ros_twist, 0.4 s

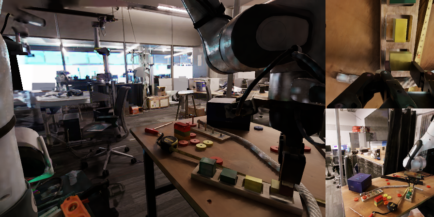R 441 -245 39, 0 1 -100, 96 27 0, 31. Camera 78 -308 255, 63 75 -20, 77 -64 -3

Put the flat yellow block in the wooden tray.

twist: {linear: {x: -0.002, y: -0.010, z: -0.015}, angular: {x: -0.01, y: 0.00, z: 0.03}}
gripper: {position: 0.000}
